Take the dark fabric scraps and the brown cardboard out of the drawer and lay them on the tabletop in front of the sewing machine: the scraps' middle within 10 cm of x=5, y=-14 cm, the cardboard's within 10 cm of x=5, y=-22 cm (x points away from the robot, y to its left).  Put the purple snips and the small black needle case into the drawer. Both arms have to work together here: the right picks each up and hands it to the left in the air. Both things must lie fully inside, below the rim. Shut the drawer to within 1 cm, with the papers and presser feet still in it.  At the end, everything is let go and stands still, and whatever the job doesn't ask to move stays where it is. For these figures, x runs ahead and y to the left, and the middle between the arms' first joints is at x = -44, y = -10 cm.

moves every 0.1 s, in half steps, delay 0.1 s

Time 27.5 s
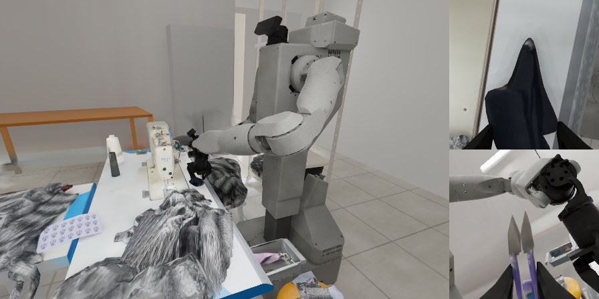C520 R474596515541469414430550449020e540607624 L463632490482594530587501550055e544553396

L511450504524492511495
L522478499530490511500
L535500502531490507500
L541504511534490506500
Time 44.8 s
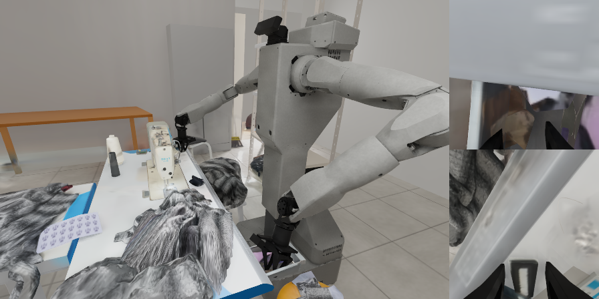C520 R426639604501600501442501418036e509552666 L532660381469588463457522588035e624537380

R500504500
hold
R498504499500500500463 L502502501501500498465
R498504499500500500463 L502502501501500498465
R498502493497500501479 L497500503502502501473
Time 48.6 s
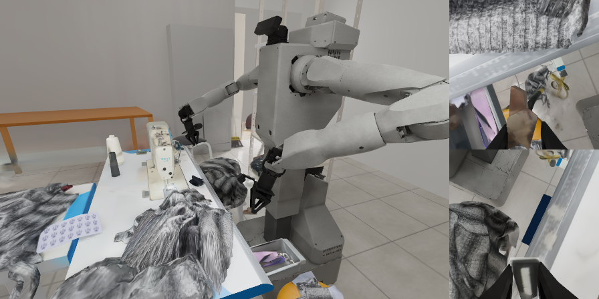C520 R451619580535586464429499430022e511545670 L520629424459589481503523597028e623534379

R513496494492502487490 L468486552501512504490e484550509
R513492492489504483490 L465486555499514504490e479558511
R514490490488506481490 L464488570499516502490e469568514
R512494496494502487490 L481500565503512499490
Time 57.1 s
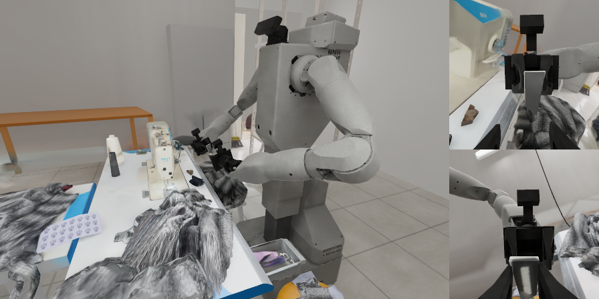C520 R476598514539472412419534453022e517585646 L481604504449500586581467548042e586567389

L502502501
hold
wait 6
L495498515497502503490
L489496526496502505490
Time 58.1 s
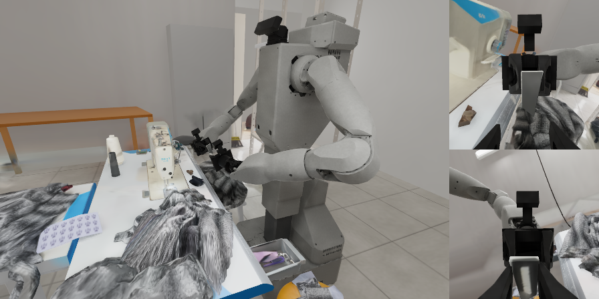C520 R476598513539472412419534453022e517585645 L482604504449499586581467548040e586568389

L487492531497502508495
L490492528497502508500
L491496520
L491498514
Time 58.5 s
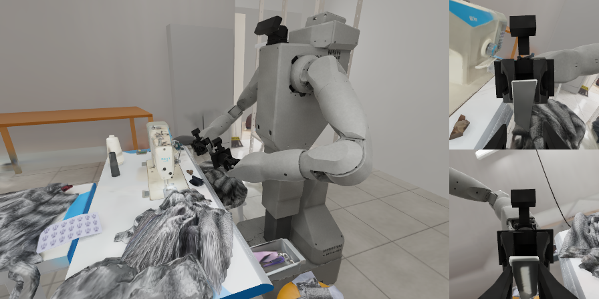C520 R476598513539472412419534453022e517585645 L480603510450498587583470547031e583570391

L491500514
L491500514
L492500516
L494500511
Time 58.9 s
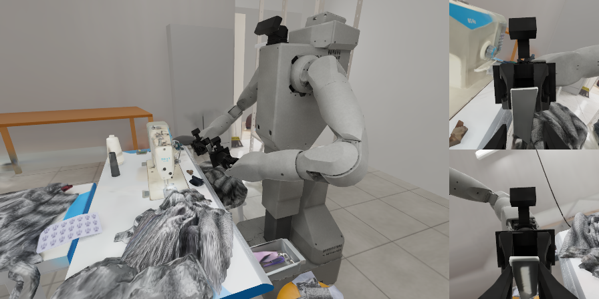C520 R476598513539472412419534453022e517585645 L479603512450498587583470547031e581572392

L496500505498500499469
L497500501498500499469
L500500500497502501483
L500500500497502501485
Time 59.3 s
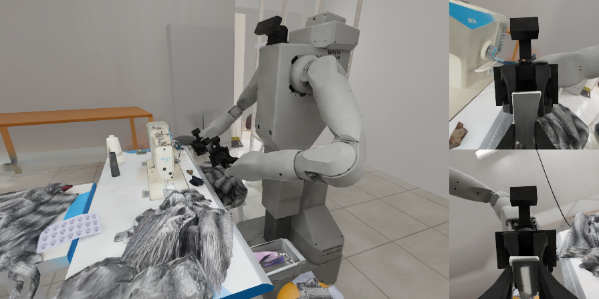C520 R476598513539472412419534453022e517585645 L478603513450498586583470548017e580572393

L500500500498500499485
L500500500500500500485
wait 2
R500500500500500500514
R500500500500500500514
R500500500500500500512
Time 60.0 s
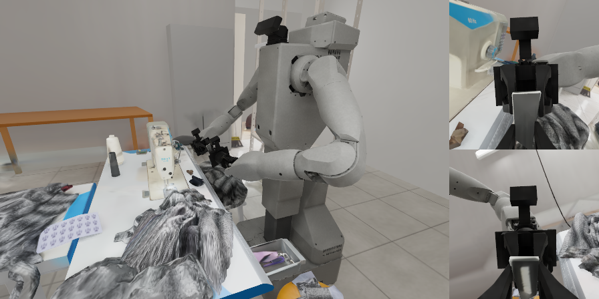C520 R476598513539472412419534453027e517585645 L478603513450498586583470548017e580572393

hold
hold
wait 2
R494504517500500500508 L513500475
R487510531500500500508 L526500452
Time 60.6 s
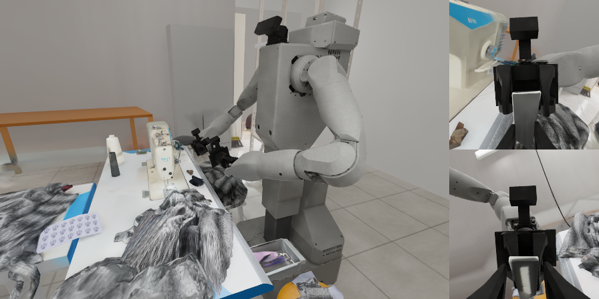C520 R476598513539472412419534453035e517585646 L478603513450498587583471547017e581571392

R487514536500500500513 L533510433494494494490
R481512536500502500509 L533518420490486488490
R487510531500500500505 L533518431490486486490
R494508517 L534520436492486482490
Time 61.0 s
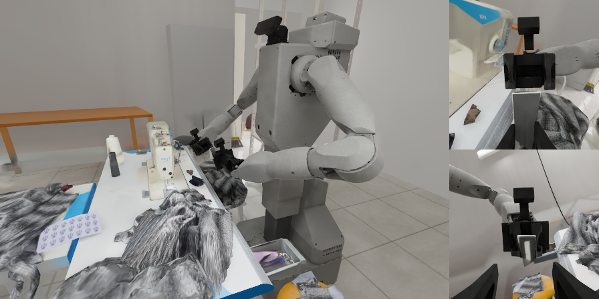C520 R474600518540472413419533452048e517584647 L483604502447503585580470552017e589565387

R498504506 L535522434490484481490e567462480
L534520436490484481490e566462481
L537526433488482481490
L535522432488482481490
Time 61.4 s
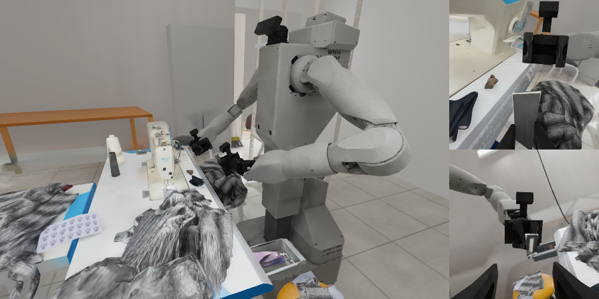C520 R473601520540472413419533452048e517583648 L490609490440516578570464562017e600558383

L535518434489484483490
L533520431490484481490
L535522432488482481490
L535520434490482481490
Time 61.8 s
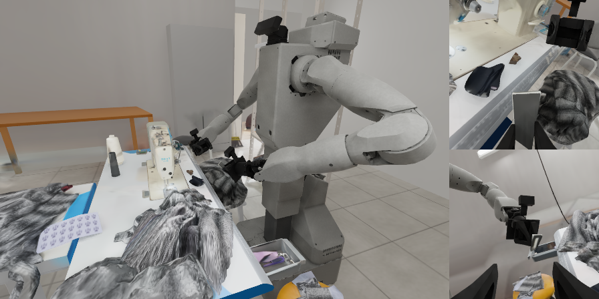C520 R473601520540472413419533452048e517583648 L496612477434530569558462572017e610548380

L536520434490484481490
L535522432488484481490
L535520434489484483490
L535520434489482483490
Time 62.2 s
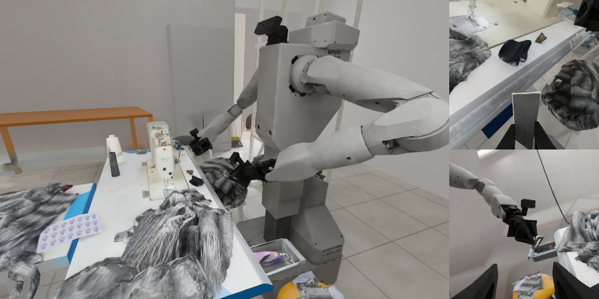C520 R473601520540472413419533452048e517583648 L502616464431543558544462581017e618539379

L536522434488482481490
L538520437490484481490
L536518434490484481490
L535520432488484481490
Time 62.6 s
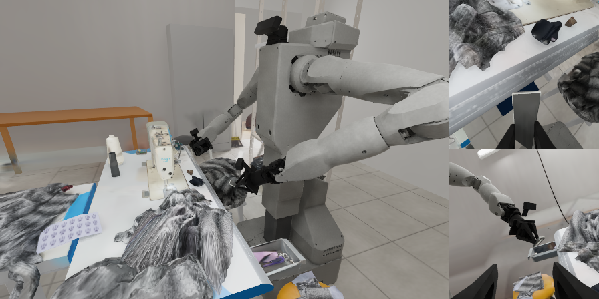C520 R473601520540472413419533452048e517583648 L508620451431555546530464588017e624531378

L536520436490484481490
L536520436489482483490
L536520434488482481490
L538520437490484481490
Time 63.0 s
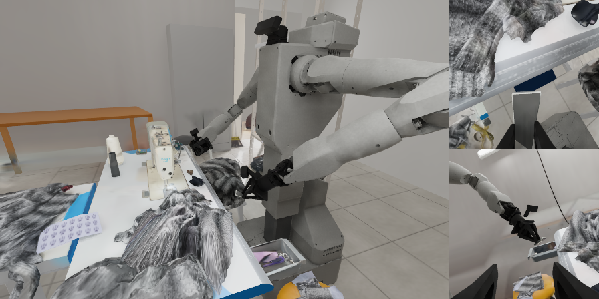C520 R473601520540472413419533452049e517583648 L515625438434567533515468594016e628524379

L534518436489484483490
L535518432488484481490
L536520434490484481490
L533518431489482483490
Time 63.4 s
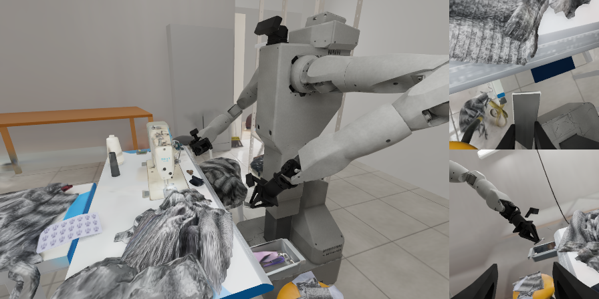C520 R473601520540472413419533452049e517583648 L521628427440577522501474597016e632519379

L534520429487482483490
L535518434490484481490
L535518434489484483490e500478500
L536518430487482483490e498478499
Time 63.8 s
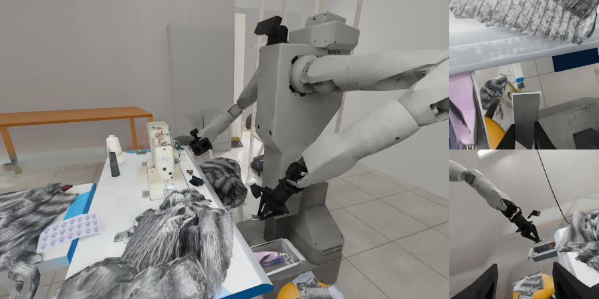C520 R473601520540472413419533452049e517583648 L528632414448585509487482597016e634516380

L543526428487480478490
L556536420486478474490
L551534425485480476490
L528520446489484483490
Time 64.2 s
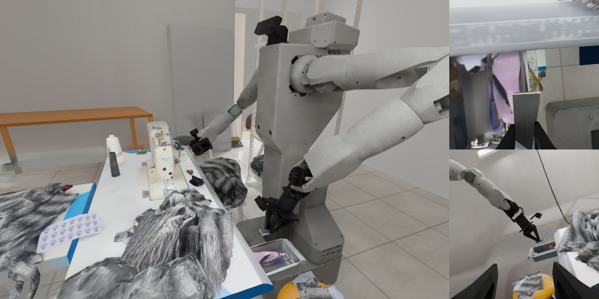C520 R473601520540472413419533452049e517583648 L535637400460591495473493596016e634514380

L518532457495490490490
L515548459498494495490
L514552456498496495490
L508554477
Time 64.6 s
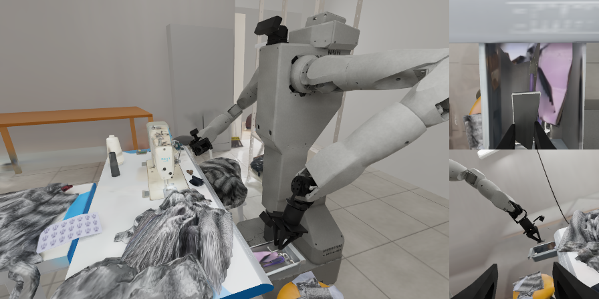C520 R473601520540472413419533452049e517583648 L539643389467594487465501594016e633516379

L500548489
L497542497
L497526501
L497520501
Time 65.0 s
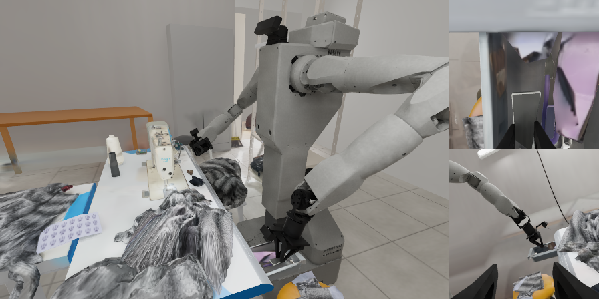C520 R473601520540472413419533452049e517583648 L540652386469594488465501594016e631522379

L496520499
L496522499
L497520503
L497516503
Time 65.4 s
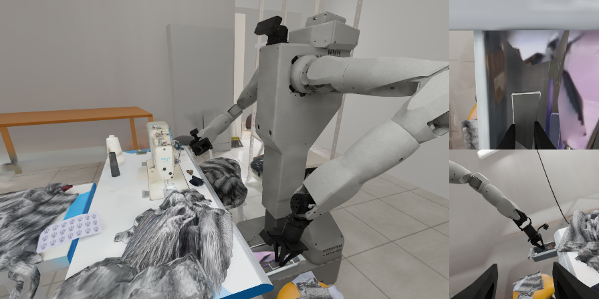C520 R473601520540472413419533452049e517583648 L540655386469594488465501594016e629524379

L497514501
L498516499
L497514501
L499510502500500500514
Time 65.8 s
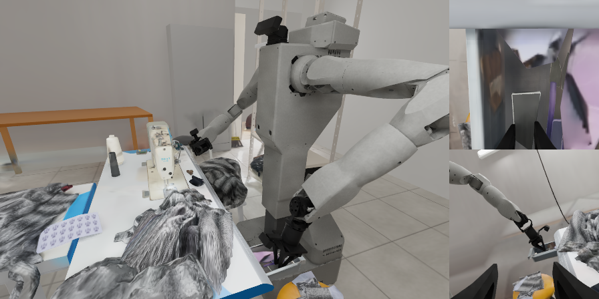C520 R473601520540472413419533452049e517583648 L539658386469594488465501594016e628526379

L499504502499500502510
L500502500499500502508
hold
hold
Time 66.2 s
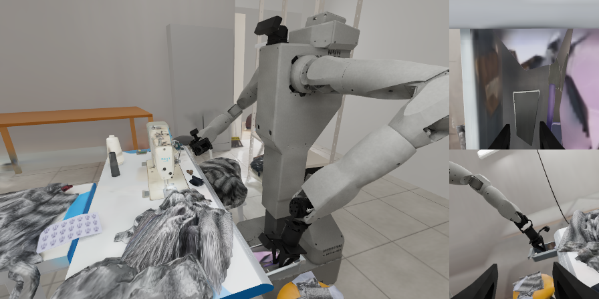C520 R473601520540472413419533452049e517583648 L539658386468594487465501594025e628527379

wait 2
L502476501498500506500
L502450501496500511500
L524436515493500521494
L552434515488500528494
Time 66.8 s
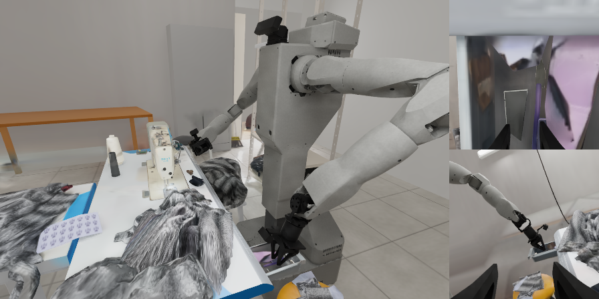C520 R473601520540472413419533452049e517583648 L538653388461591487466499594024e630523379

L575464527490500522488
L579490535493498514491
L562496529495498513500
L552502534496500516491
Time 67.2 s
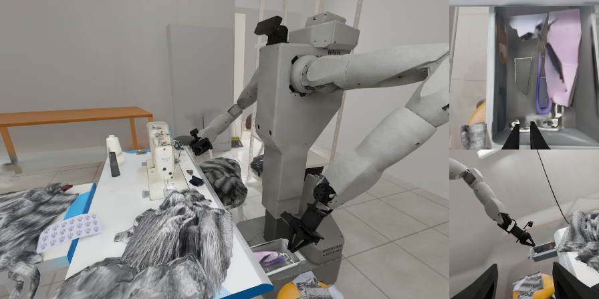C520 R473601520540472413419533452049e517583648 L551647392448583480465501594010e636512381

L548502532495500515491
L547508530495500513500
L533506520497500509500
L517512512
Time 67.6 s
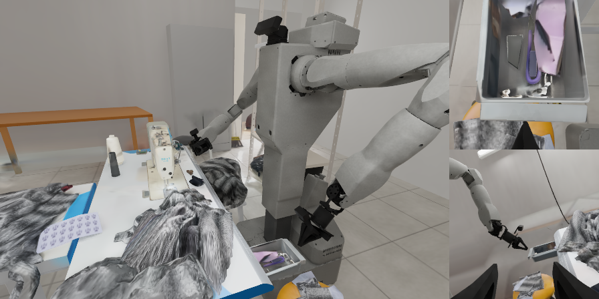C520 R473601520540472413419533452049e517583648 L560648398439576478466500594000e637512381

L506520506
L499522508
L502518505
L502514505
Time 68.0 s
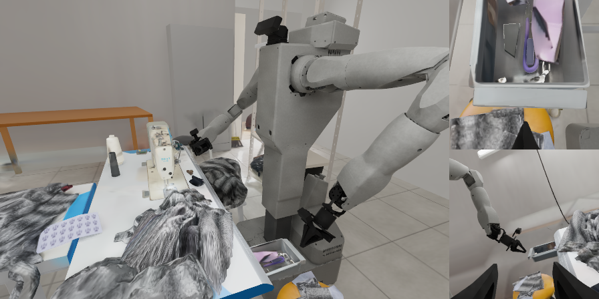C520 R473601520540472413419533452049e517583648 L562651400439576478466500594000e637514381

L503514503
L503516503
L501516503
L499510502
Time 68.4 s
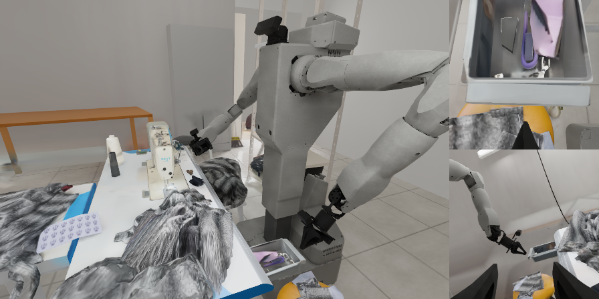C520 R473601520540472413419533452049e517583648 L562654401438576477466500594000e636517381

L500504500
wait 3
L483500494
L468500488
L445500480
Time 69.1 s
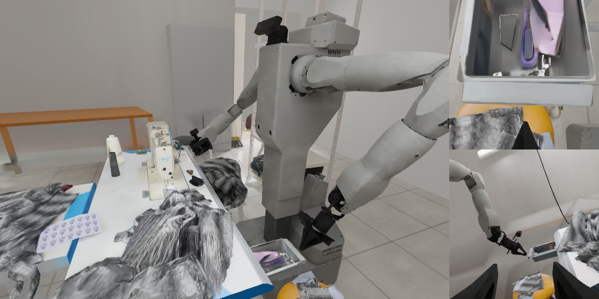C520 R473601520540472413419533452049e517583648 L562655401439576477466500594000e636518381

L428496476
L418494473
L418496473
L418494473
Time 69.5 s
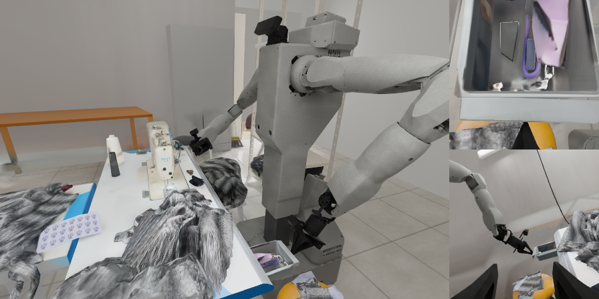C520 R473601520540472413419533452049e517583648 L552656396440576477466501594000e634522380

L420496475
L420496475
L420494473
L447494483
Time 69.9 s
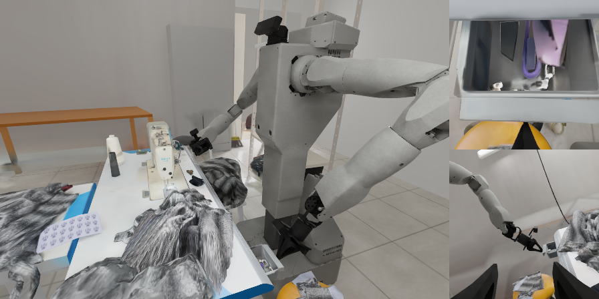C520 R473601520540472413419533452049e517583648 L538656391440576477466501594000e631526380

L452494485
L456496486
L449494484
L455492488
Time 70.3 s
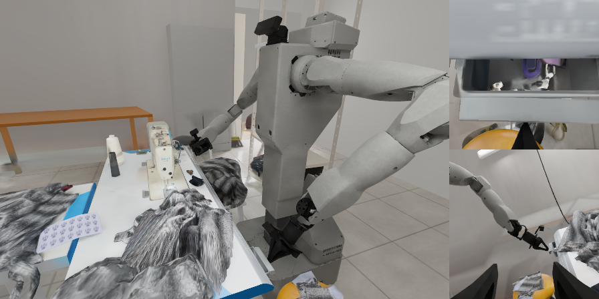C520 R473601520540472413419533452049e517583648 L531656389440577477466501594000e628530379

L465494492
L470494494
L474492495
L474492495
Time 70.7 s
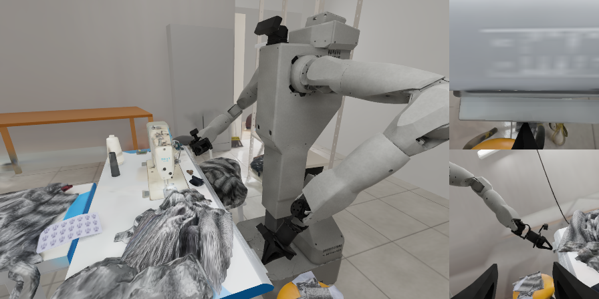C520 R473601520540472413419533452049e517583648 L526656387440576477466502594000e627532379

L474494495
L472494494
L474492495
L476492496
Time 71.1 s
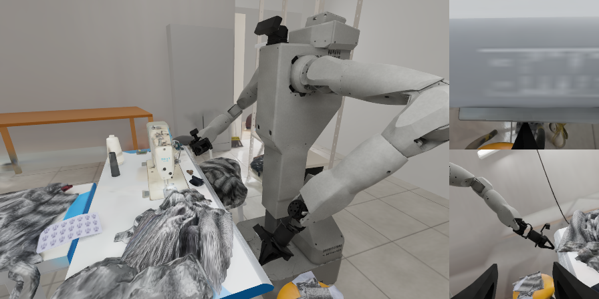C520 R473601520540472413419533452049e517583648 L524656386440576477466502594000e626533379

L481494495
L484494496
L487494500
L489494500
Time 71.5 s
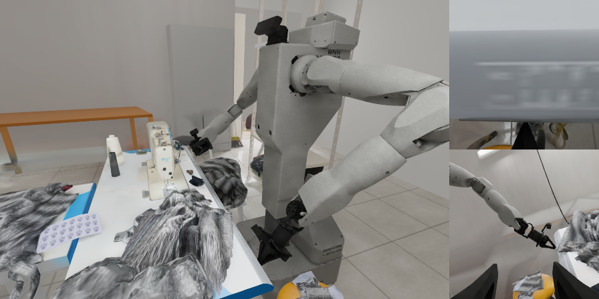C520 R473601520540472413419533452049e517583648 L523656386440576477466502594000e625533379

L490494498
L492494499
L492494499
L494494500
L494496500
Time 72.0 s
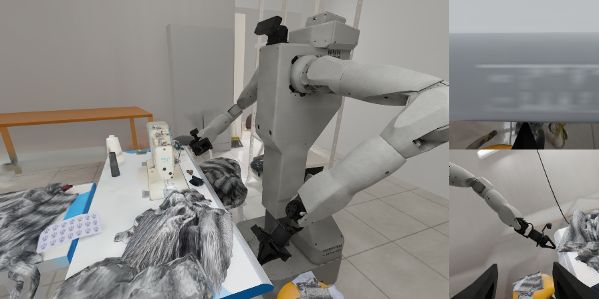C520 R473601520540472413419533452049e517583648 L522656386440577477465501594000e625534379

L496496501
L497498501
hold
L519484507500500500522
L538468514500500500522
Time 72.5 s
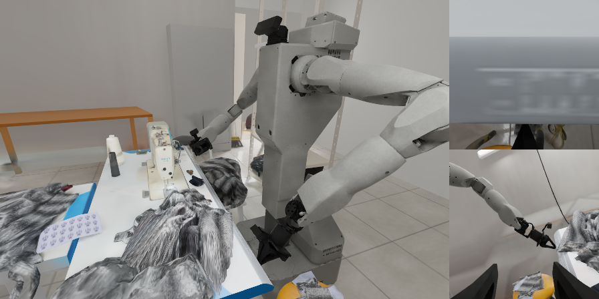C520 R473601520540472413419533452049e517583648 L522656385440577477465501594000e625534379

L551462523502502501540
L569466510499500496525
L553486500498498493513
L534502500498498493500
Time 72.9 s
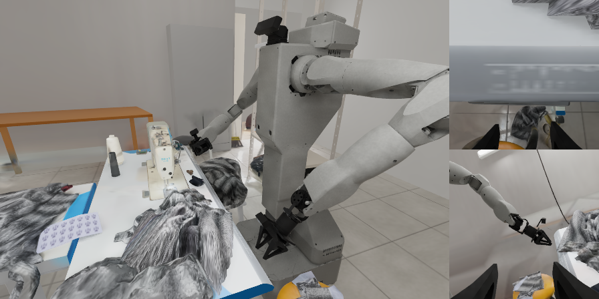C520 R473601520540472413419533452049e517583648 L526646389437574478466499594044e629526379

L521510501
L517512506
L518512504
L518512502
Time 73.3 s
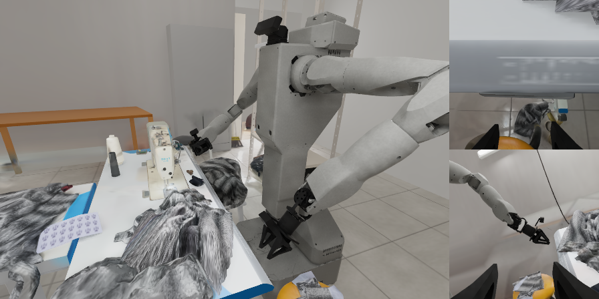C520 R473601520540472413419533452049e517583648 L528646388438575477465500594045e631524379

L515510501
L508506501
hold
hold
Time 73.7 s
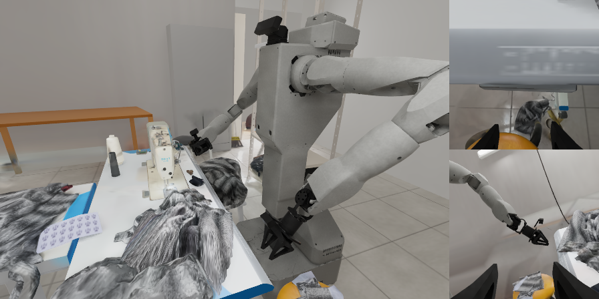C520 R473601520540472413419533452049e517583648 L529647388439576477465500594045e631524379

hold
hold
hold
hold
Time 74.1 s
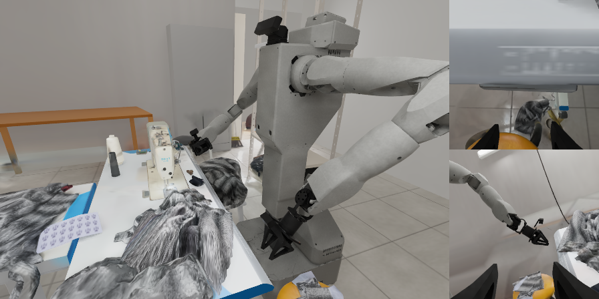C520 R473601520540472413419533452049e517583648 L529647388439576477465500594045e631524379

hold
hold
hold
hold
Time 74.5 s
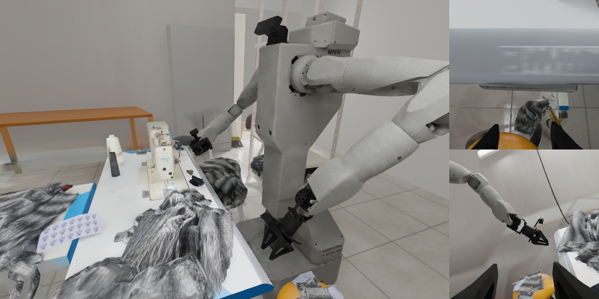C520 R473601520540472413419533452049e517583648 L529647388439576477465500594045e631524379

hold
hold
hold
hold
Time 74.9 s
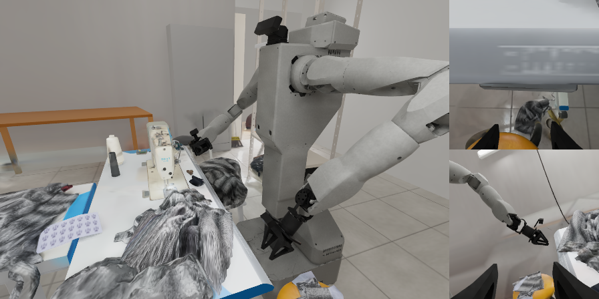C520 R473601520540472413419533452049e517583648 L529647388439576477465500594045e631524379

done
